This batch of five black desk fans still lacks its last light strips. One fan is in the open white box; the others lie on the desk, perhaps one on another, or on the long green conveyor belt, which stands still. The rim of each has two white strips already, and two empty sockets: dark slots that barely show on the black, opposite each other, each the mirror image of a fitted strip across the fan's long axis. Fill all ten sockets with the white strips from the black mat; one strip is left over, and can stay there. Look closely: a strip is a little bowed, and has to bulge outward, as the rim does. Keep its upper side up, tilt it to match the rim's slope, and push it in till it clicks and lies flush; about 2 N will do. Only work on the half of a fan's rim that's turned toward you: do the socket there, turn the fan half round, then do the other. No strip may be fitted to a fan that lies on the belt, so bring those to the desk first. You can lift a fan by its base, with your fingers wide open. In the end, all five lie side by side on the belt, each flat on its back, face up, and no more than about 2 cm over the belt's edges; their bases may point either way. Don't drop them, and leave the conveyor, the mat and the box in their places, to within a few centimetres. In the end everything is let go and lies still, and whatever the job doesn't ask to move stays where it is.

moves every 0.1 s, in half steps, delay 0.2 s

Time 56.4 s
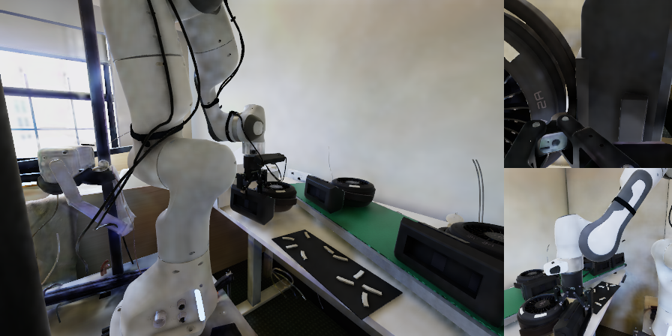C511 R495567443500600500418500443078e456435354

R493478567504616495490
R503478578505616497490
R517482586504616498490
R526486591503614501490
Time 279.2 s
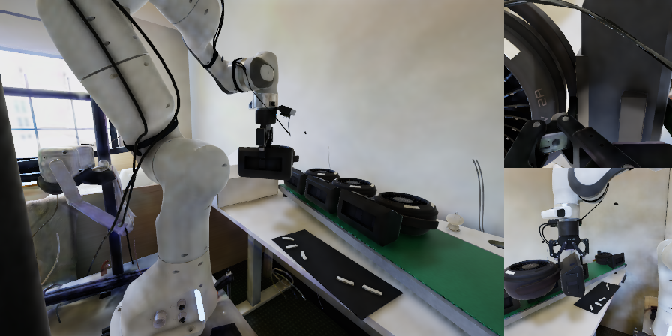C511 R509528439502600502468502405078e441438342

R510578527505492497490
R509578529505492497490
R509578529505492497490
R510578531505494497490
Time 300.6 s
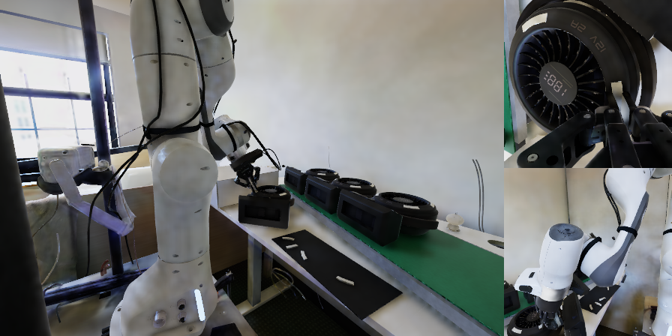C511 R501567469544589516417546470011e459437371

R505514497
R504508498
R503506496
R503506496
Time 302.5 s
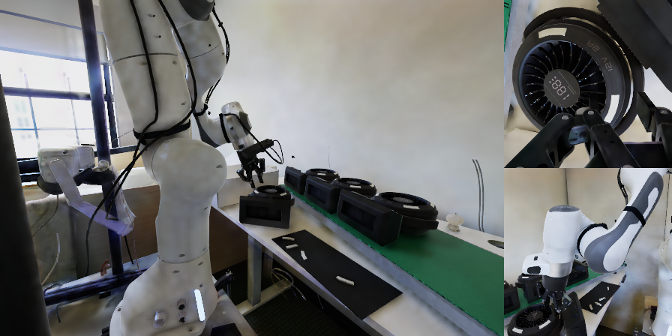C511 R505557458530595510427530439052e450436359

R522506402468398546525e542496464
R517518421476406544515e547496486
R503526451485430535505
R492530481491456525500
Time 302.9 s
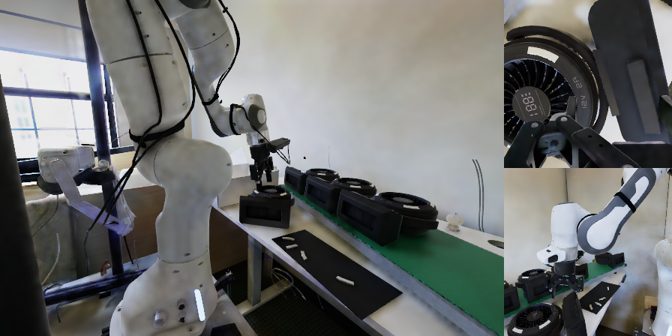C511 R512557443512599503457507410086e453435353

R481522503495476516500
R475512513498488513500
R476502515498494510500
R481494515500496509500
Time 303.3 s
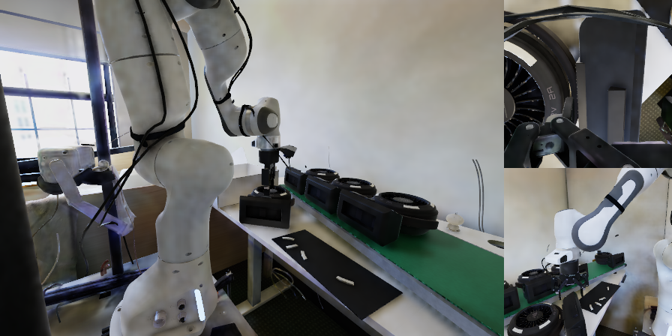C511 R514562439504600500474501404085e456435353

R482492514502498508500
R483492511502498508500
R486494508499498507500
R490496503
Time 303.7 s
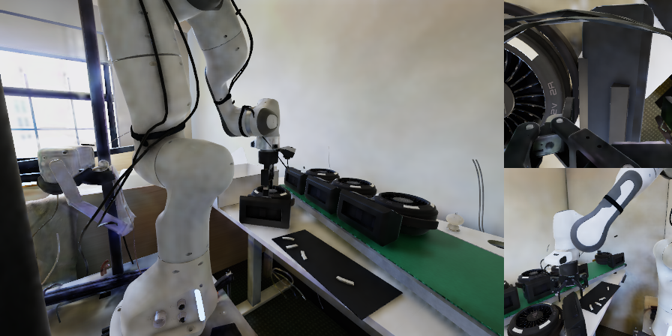C511 R513561440502600501475501403085e457435354

R495498503
hold
hold
hold
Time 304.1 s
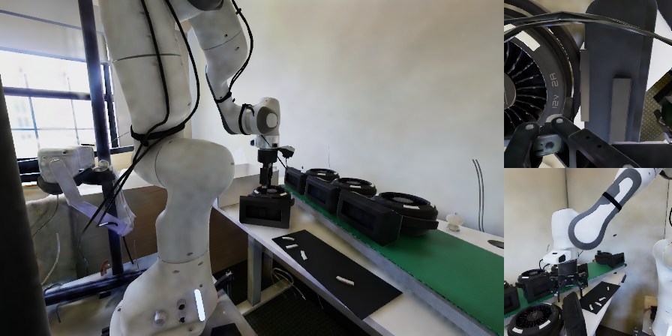C511 R511561441500600500475500403085e457435354

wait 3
R500510500
R500522500
R498536501
R499544503501502497500
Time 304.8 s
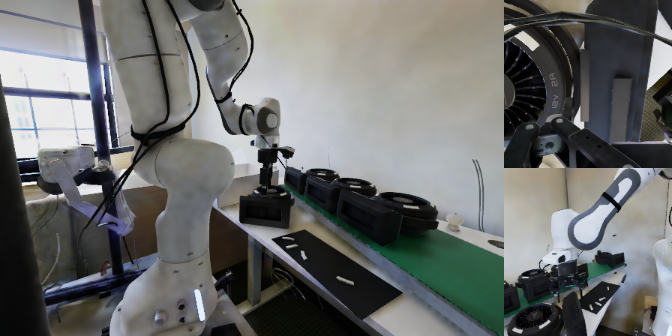C511 R511562440499600500475499403085e458435355

R499548503
R498548501
R497542499
R497536499
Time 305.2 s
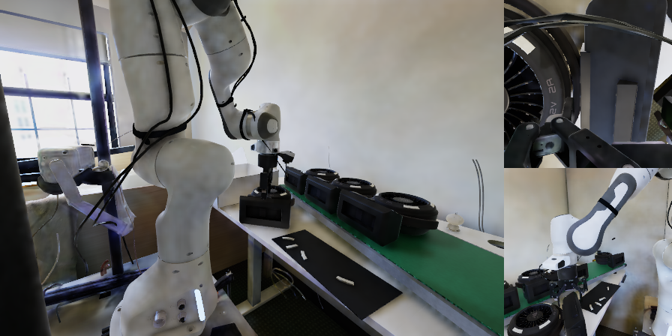C511 R511567441499600499475498403085e461435358

R496528497
R496522497
R496520497
R496518497
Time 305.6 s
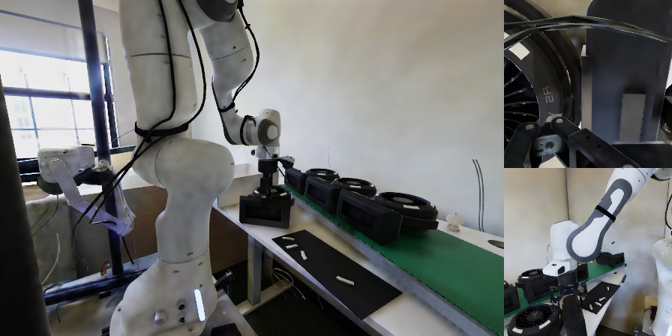C511 R512571441498600499475498403085e463436361

R496516497
R495516496
R495512496
R495510496
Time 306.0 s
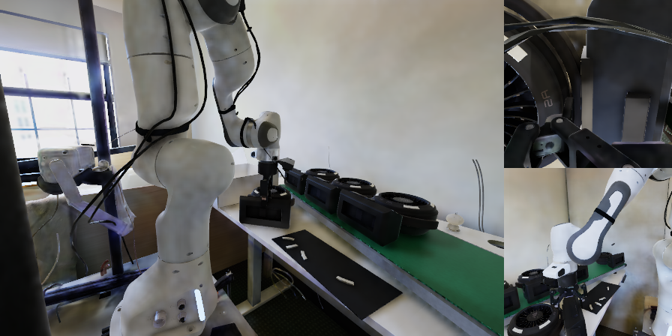C511 R512573441498600499475498403085e463436363

R496506497
R496506497504502495500
R496506497
R495506496
R495504496
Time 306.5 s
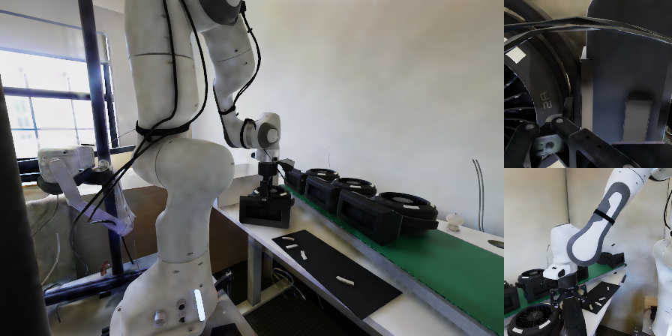C511 R512574441499600499475499403086e464436363

R495502496
R496498497
R496496497
R497494499
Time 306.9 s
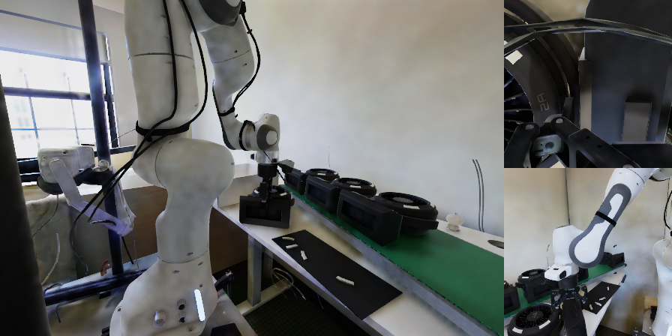C511 R511575441500600500475500403086e464436363

R499494498
R501494497
R503496496
R503498496
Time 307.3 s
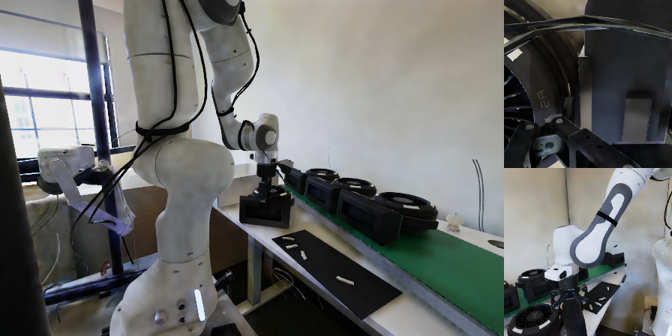C511 R511574441500600501474501403086e463436363

hold
hold
hold
hold
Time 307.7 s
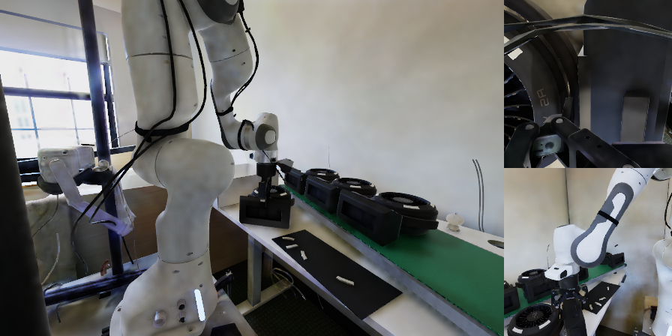C511 R511574441500600501474501403086e463436362

R502502499498500501479
R502502499498500501479
R502502499498500501483
R503502501500500500487
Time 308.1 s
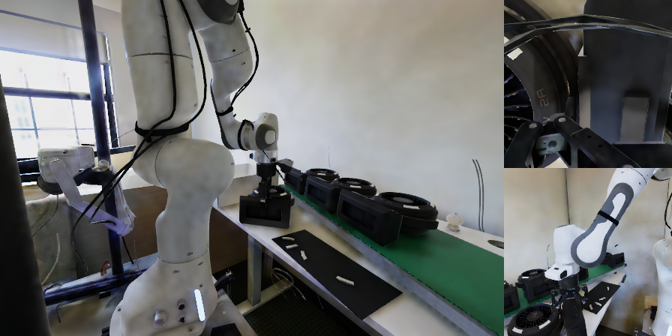C511 R511574440500600500475500403078e463436362

R503502501500500500487
R503502501500500500487
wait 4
R506488506
R507476510504500498490
R508456514505502497490
R509436518507504496490
R500414518507516496490
R492398518507526496490
R476384519507546496490
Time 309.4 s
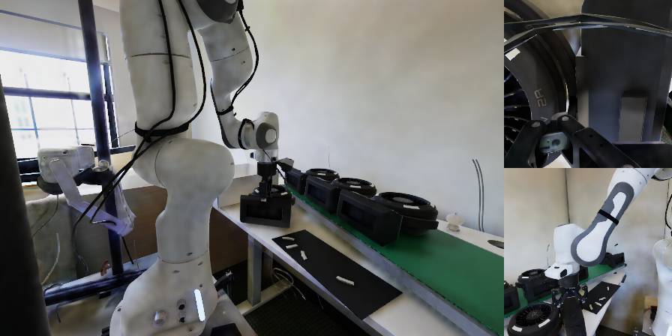C511 R512571441501600501472501404078e461435360

R465378523508562498490
R455386531506580499490
R449398536507594501490
R449422548508602502490
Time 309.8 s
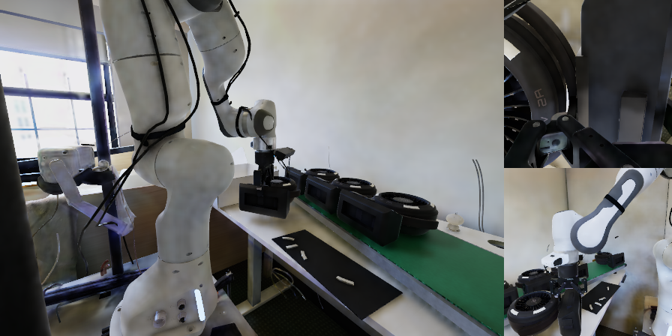C511 R508559442503600501446502416078e455435353

R451442558508608502490
R461458566508610502490
R467468574509612504490
R480474581507612505490
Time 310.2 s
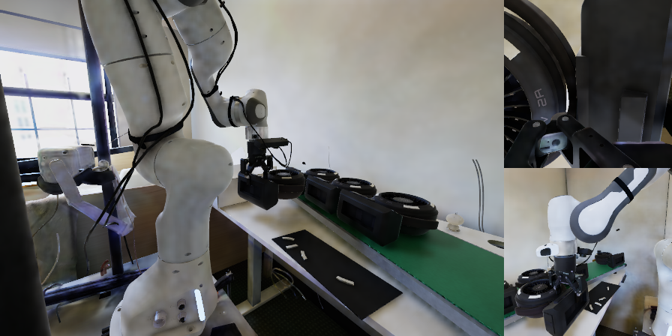C511 R501552448505600501410505456078e451435352

R488480588507614505490
R500486593506614508490
R509492593506612508490
R522498592506612506490
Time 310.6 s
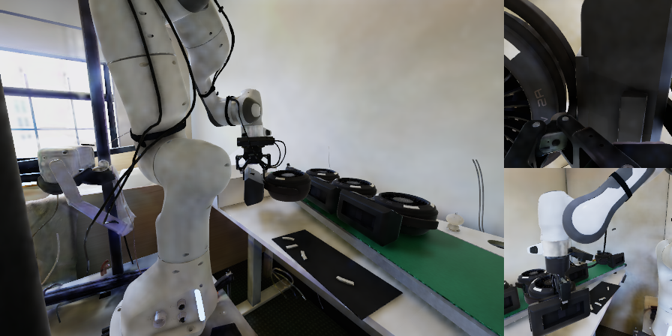C511 R499552456505600501401505514078e452436357

R532504590505612504490
R543508584504612503490
R548510581505612504490
R553510574505612504490
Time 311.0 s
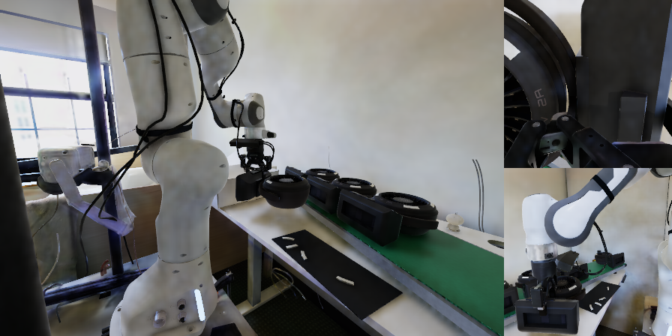C511 R503555466504600500426503567078e459436366

R556510567504612503490
R561510558504610503490
R560510549504608503490
R559508539504600503490
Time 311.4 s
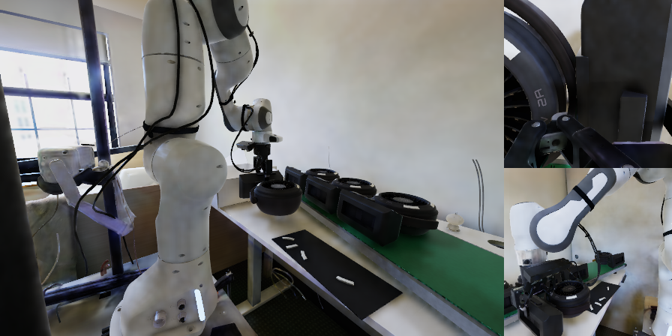C511 R511559472503600499476501597078e469439374

R556506533504594503490
R547504529503582501490
R539500527503572501490
R529500525503558501490
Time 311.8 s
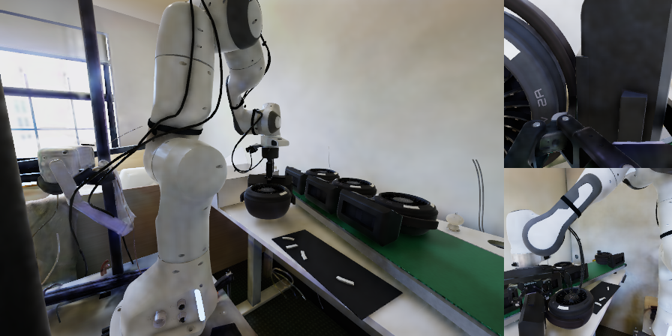C511 R520562475501600500526500597078e475441378

R522498524502548499490
R514502522502536499490
R509506520502528499490
R501510520502518499490
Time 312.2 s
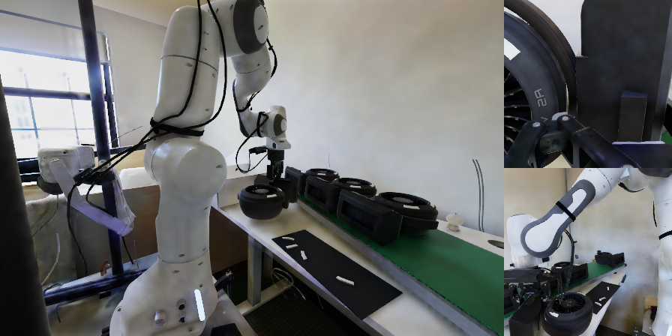C511 R525565475501600500552499585078e479443380

R499514519500512500490
R496516518
R496516518
R496512518
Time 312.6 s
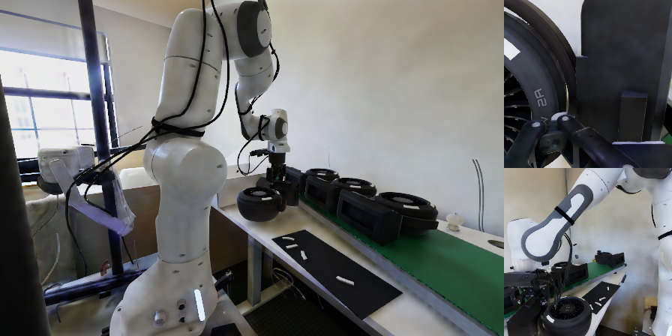C511 R526568475501600500559500581078e480444382

R495508516
R495506516
R494504514
R492504511500498500490
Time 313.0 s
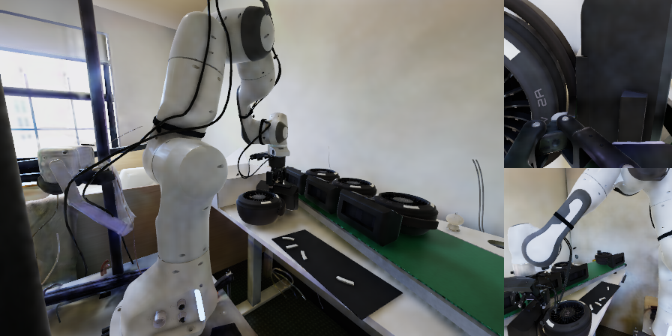C511 R526572476501600499559500580078e482445384

R490504507
R491504505
R489504501
R489504501
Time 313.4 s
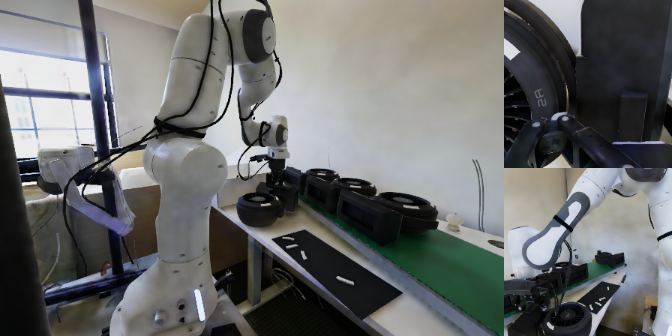C511 R526574476500600499559500580078e483445384

R489504501
R489504501
R489504501
R489504501
R489504501
R489504501
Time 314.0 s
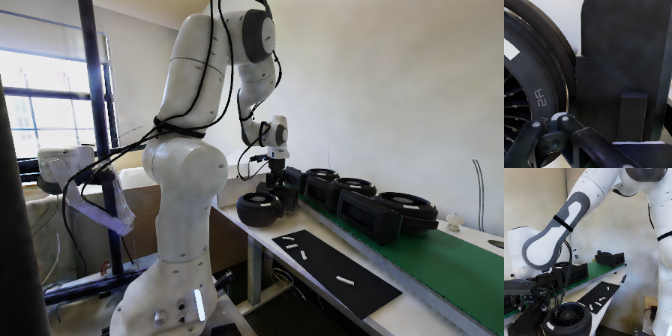C511 R526574476501600499559500581078e483445385

R489504501
R496504500501500502514
R500504500501500502508
R500492500501500502508
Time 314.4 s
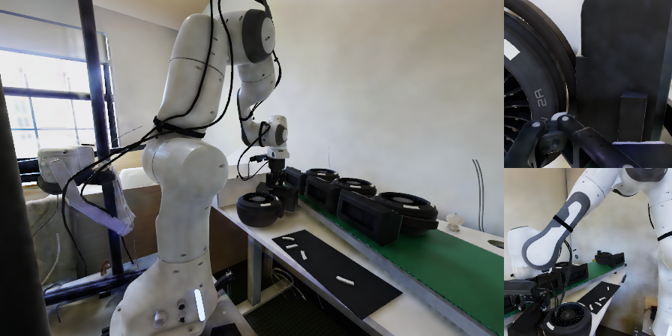C511 R526574476501600499559500581078e482445385

R498478501
R496452497501496502500
R495426496501494502500
R492408468499480503500
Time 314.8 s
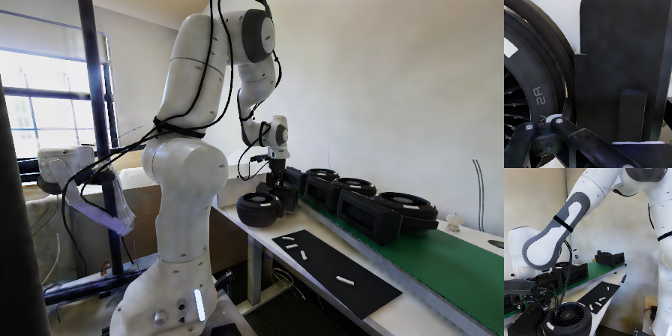C511 R527573476502600500559499580086e481445383

R489398442498468505500
R489414399498444505460
R487432362498426505460
R484460330497410504460
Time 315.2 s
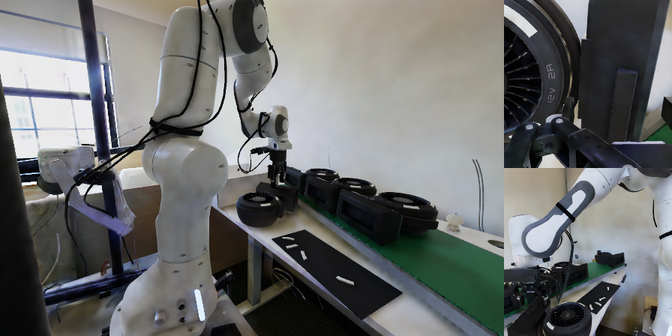C511 R527561472502600500548499588082e475441377

R479476312497400504460
R478486306499392503461
R479488307502388504470
R486492312504382503481
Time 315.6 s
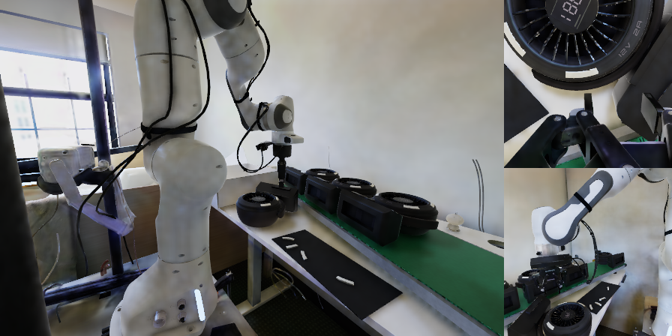C511 R528557448501600498501502600042e464436364

R492494319504376503490
R497510329505374502500
R502524338504374500500
R511550347504376500500
